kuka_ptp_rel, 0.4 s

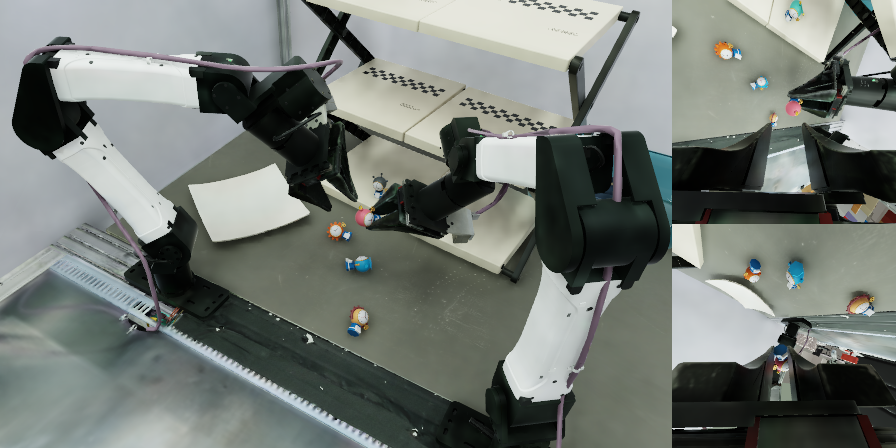R joints 38 90 61 -34 -33 97, 206 12 144, -6 66 -75, -79 -49 -37, 21. L joints -58 62 58 -47 -15 -73, 168 64 200, 54 -38 -75, 19 -82 55, 47. Camera -395 -261 700, 65 38 -65, 51 -86 0

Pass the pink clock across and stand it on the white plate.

R: PTP_REL {A1 -0.48, A2 0.75, A3 0.36, A4 3.10, A5 -1.93, A6 1.85}
R: GRIP(5.1)
L: PTP_REL {A1 -3.49, A2 -0.47, A3 0.30, A4 -0.77, A5 -4.09, A6 -7.00}
L: GRIP(47.8)
